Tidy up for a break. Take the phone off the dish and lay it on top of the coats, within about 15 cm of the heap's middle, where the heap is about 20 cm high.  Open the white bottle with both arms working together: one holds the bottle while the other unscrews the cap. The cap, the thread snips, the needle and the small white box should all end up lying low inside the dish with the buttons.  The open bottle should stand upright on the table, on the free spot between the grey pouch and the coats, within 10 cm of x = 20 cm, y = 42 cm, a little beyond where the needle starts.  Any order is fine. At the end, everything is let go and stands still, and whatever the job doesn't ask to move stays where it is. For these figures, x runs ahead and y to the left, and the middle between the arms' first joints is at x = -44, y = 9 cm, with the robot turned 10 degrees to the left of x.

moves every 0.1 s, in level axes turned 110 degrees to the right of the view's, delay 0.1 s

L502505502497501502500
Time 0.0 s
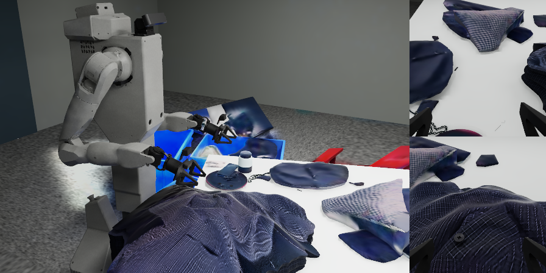C569 R579646326501533595600499500089e571639167 L455646326501534594600498500089e458639167

L504509505494502503500
L509520512487506507500
L511529517481508510500
L514535523477510514500
L515537526475511515500
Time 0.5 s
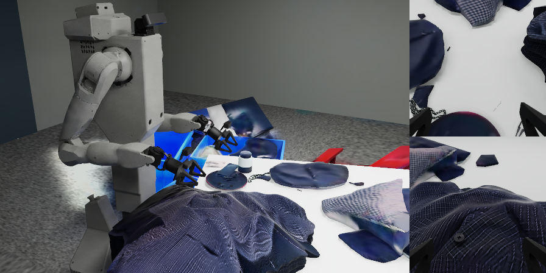C569 R579646326501533595600499500089e571639167 L459658328503556583599509490089e454642175

L515547522475514514496e555515556
L508526520483509510496e591511544
L512538518476509511500e618507554
L530557517465515511482e602504569
L532573520458520513482e577502586
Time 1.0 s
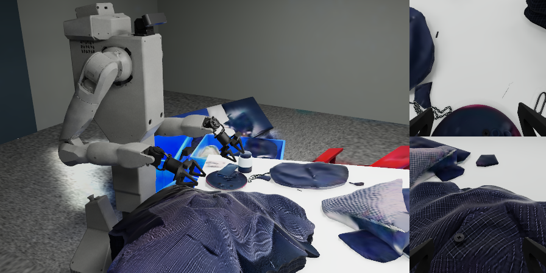C569 R579646326501533595600499500089e571639167 L464671336503575566593523470076e459647194

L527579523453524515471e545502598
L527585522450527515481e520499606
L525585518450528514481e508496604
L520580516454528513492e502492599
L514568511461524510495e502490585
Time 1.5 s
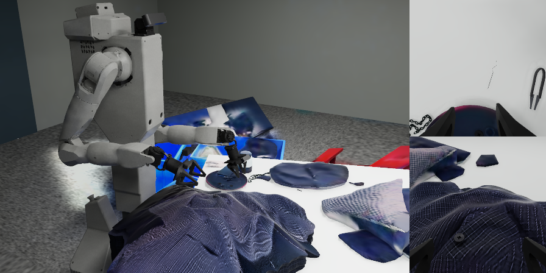C569 R579646326501533595600499500089e571639167 L469692341503593535581519444039e469648213

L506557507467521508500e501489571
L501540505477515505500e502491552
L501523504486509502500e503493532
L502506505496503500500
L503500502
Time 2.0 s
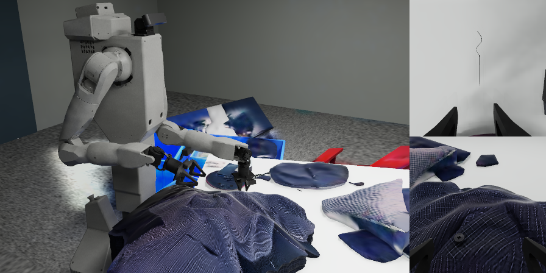C569 R579646326501533595600499500089e571639167 L471710344498600501564502423036e469645236

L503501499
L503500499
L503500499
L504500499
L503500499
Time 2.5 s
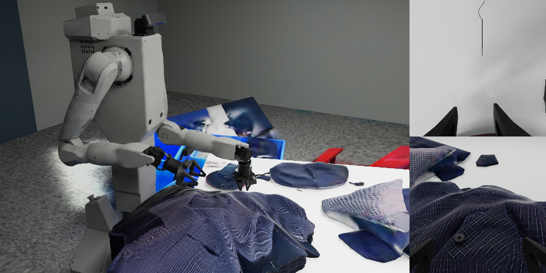C569 R579646326501533595600499500089e571639167 L471710344498600501564502423036e469645236

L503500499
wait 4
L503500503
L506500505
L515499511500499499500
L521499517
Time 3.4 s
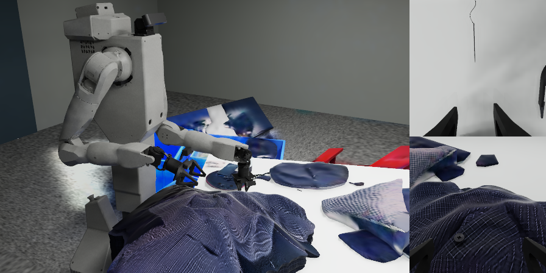C569 R579646326501533595600499500089e571639167 L473712344499600499564500423036e471644238

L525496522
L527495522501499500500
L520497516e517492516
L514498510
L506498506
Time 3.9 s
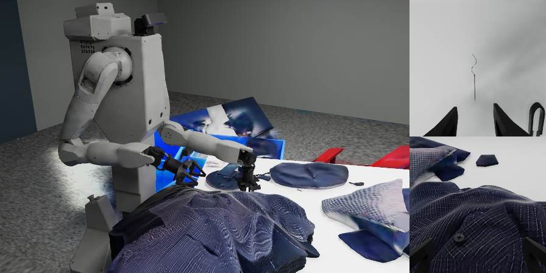C569 R579646326501533595600499500089e571639167 L484711352500600500565500424036e477641245

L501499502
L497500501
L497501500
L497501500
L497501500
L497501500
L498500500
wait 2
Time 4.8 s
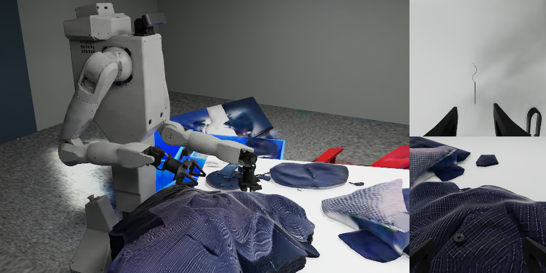C569 R579646326501533595600499500089e571639167 L485710353500600501565501424036e479641246

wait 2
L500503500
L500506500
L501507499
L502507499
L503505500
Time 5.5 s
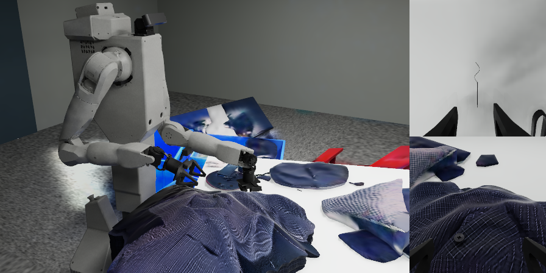C569 R579646326501533595600499500089e571639167 L483712353499600501565502424036e479641246

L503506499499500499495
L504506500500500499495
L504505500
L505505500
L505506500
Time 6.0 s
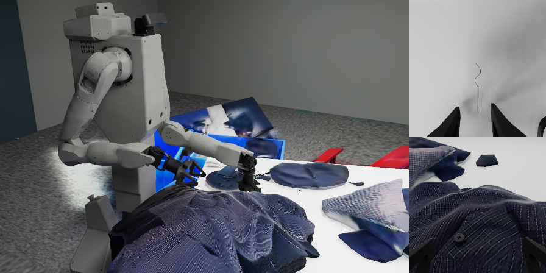C569 R579646326501533595600499500089e571639167 L483715353498600501566502424031e479640246

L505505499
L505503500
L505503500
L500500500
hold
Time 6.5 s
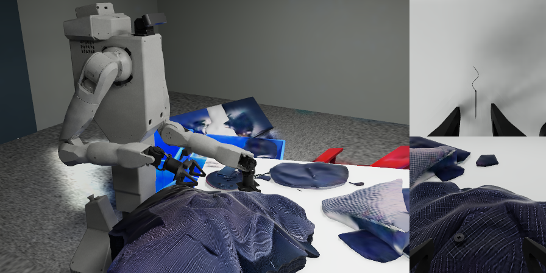C569 R579646326501533595600499500089e571639167 L483717352499600500566501425031e479640246

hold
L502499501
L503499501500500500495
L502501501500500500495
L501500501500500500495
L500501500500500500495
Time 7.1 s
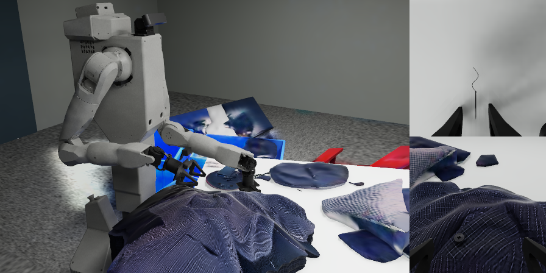C569 R579646326501533595600499500089e571639167 L483717352499600500565501424026e479640246

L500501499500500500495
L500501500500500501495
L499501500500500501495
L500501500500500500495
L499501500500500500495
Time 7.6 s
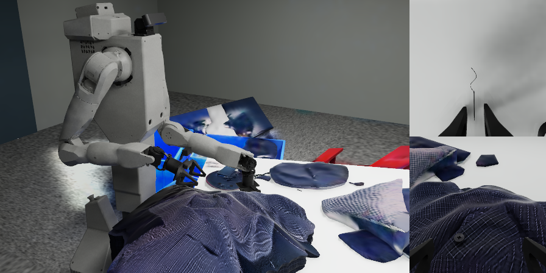C569 R579646326501533595600499500089e571639167 L483717352500600500565500424016e479640246

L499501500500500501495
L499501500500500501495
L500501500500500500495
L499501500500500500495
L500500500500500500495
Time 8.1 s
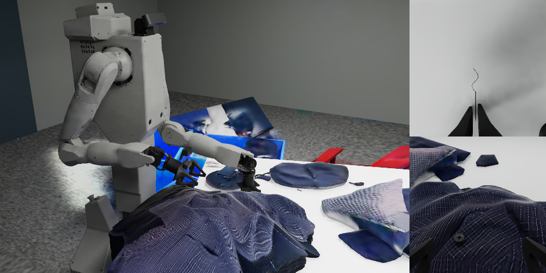C569 R579646326501533595600499500089e571639167 L483717353499600500566501425004e479640246

hold
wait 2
L500495499
L499491498
L495483495
L490476493
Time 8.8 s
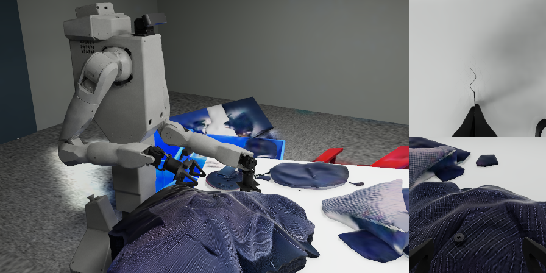C569 R579646326501533595600499500089e571639167 L484715352500600500565500424000e479641245

L478479483
L469485475501500501500
L460495463500501501500
L456501456499502501500
L453503454
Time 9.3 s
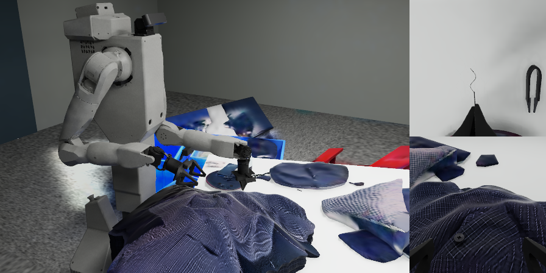C569 R579646326501533595600499500089e571639167 L471706340500600501564501423000e470645231

L455502454499502501500
L457500456e481505457
L457499456500502500500e482503457
L461502459
L465506461500502500500
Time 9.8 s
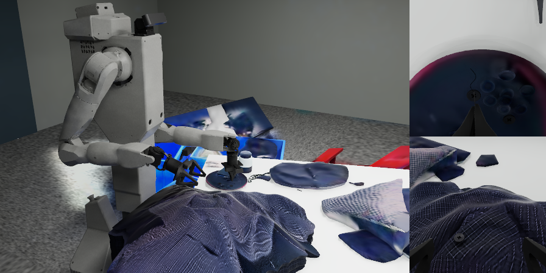C569 R579646326501533595600499500089e571639167 L450707319500600501562500421000e460648212

L473511470
L479516477
L489516486
L496513493
L498507499
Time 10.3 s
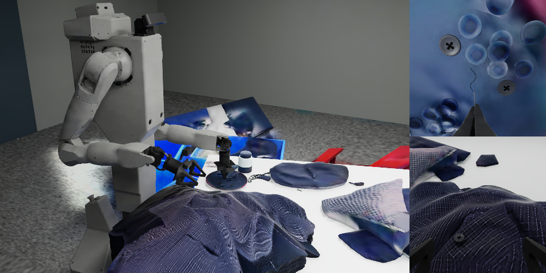C569 R579646326501533595600499500089e571639167 L441714308500600500561500421000e456648202

L500504500e495500500
Le494500500
hold
L498499500
hold
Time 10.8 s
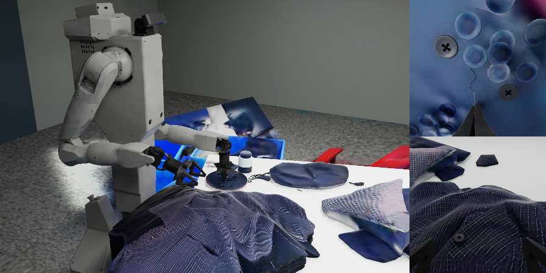C569 R579646326501533595600499500089e571639167 L441715308500600500560500420000e455648202

hold
hold
L500499501500501500516
L500499501500501500516
L500500500500500500512
hold
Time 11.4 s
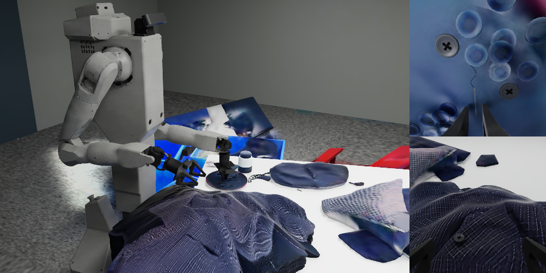C569 R579646326501533595600499500089e571639167 L440715308500600500560500420015e455648202

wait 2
L502496501
L503492501
L512487505500501499500
L521484509
L535487516502502498509
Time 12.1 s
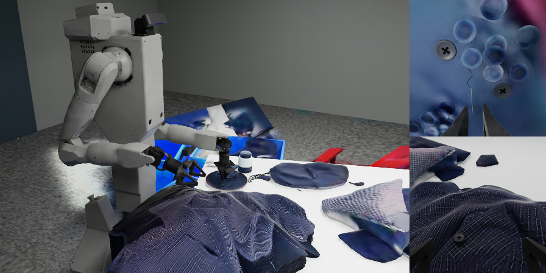C569 R579646326501533595600499500089e571639167 L443712309501600499560499420015e455648202

L544490522504502496509
L554494524504502495511
L558496524504502495507
L557497524504502495510
L555496524503502495507e518499518
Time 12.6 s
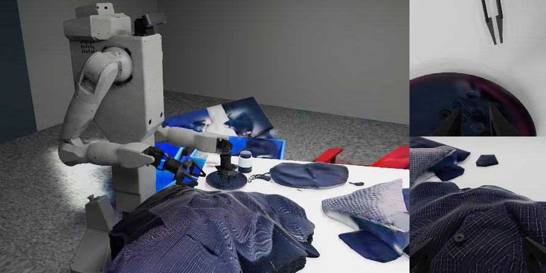C569 R579646326501533595600499500089e571639167 L466708319507600505556500417030e464648208

L551497522503502495509e514499518
L546496521503502496506
L527498516502500498505
L521499510501501498500
L512499505
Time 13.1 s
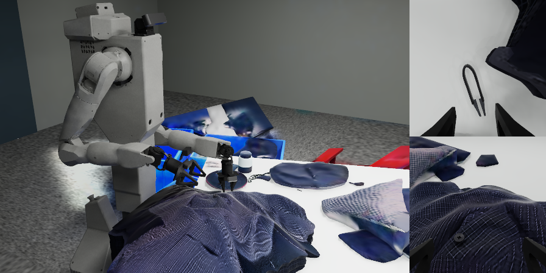C569 R579646326501533595600499500089e571639167 L487707328514599509554500416040e472648215

L504500502e496500502
Le495501500
hold
L497500500
L497500500
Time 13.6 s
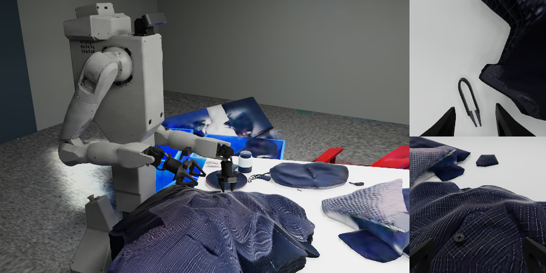C569 R579646326501533595600499500089e571639167 L490707328515598509553500415041e472648216

L498500500
hold
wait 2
L497504500500499500500
L494508500
L492516500500498500500
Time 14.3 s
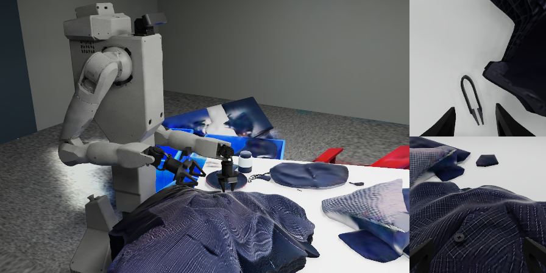C569 R579646326501533595600499500089e571639167 L488708329514599510554501416041e472648216

L494522500500498499500
L498521499
L503517499e496500502
L507510499e495500502
L506505500
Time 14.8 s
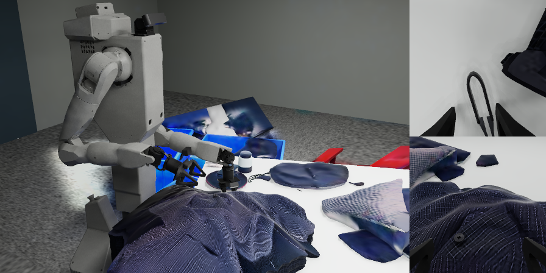C569 R579646326501533595600499500089e571639167 L487717329515598510555500417041e472648216

L498502501500500501468
L498501501500500501468
L500501500500500500481
L501501499500500500493
L501501499500500500493
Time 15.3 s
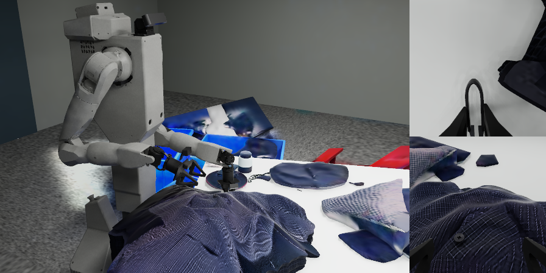C569 R579646326501533595600499500089e571639167 L486717329514598511556501417017e471648216

L501501499500500500493
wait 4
L500496500
L499492500
L496483498
L493476497
L482477490500504500490
L474482483500507500490
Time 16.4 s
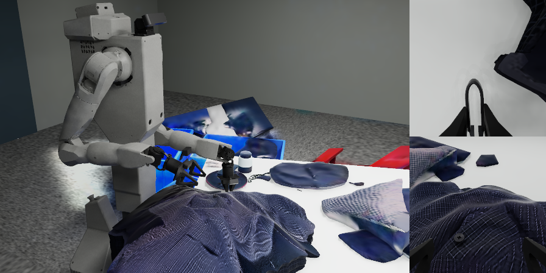C569 R579646326501533595600499500089e571639167 L485710329515598510555500417017e468648215

L461491475500509501490
L454498469500511501490
L450501465500512501490
L450502464500513501490
L452501464500513501490e449491470
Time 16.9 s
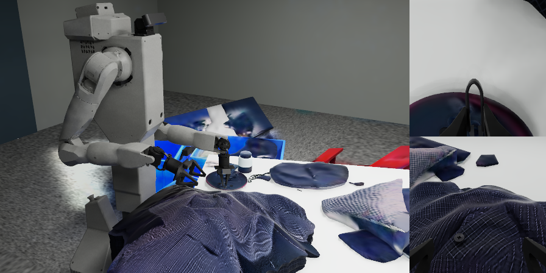C569 R579646326501533595600499500089e571639167 L467707316517598508539501408017e452648204

L453500465499513501490e448488472
L454504468499511501490
L457508472500509502490
L472513480500506501490
L486517484499504500490e484493489
